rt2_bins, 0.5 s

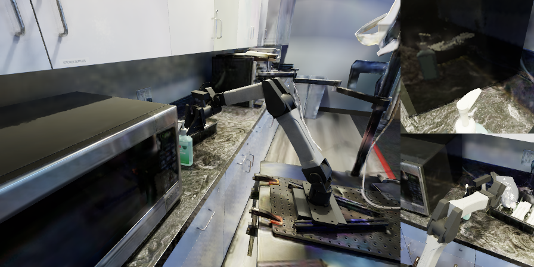R 524 -104 158, 61 77 -17, 78 -62 -5, 53. Camera 247 620 500, 25 -87 -41, -96 -27 -1

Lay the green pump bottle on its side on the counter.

0 128 128 128 129 128 128 68
